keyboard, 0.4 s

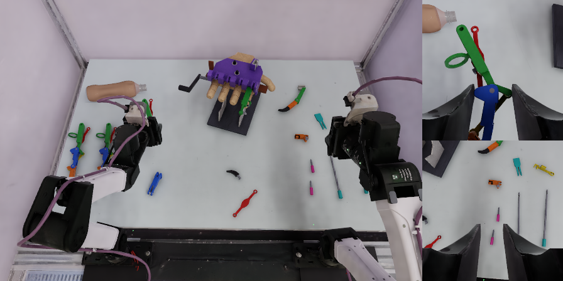R 308 690 411, -6 55 83, 100 0 7, 27. L -206 843 557, 16 25 96, 98 -11 -13, 47. Camera 958, -1 86 51, 100 1 0

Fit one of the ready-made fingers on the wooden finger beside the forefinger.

L> d54 r64 s55 e5 l26 x44
